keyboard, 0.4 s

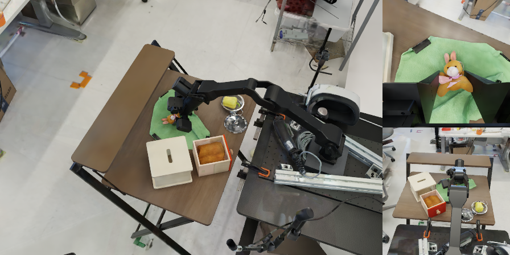R -70 1266 857, -54 84 0, -7 -5 100, 46. Camera 1297, 0 84 54, 100 0 0

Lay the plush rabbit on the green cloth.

> z25
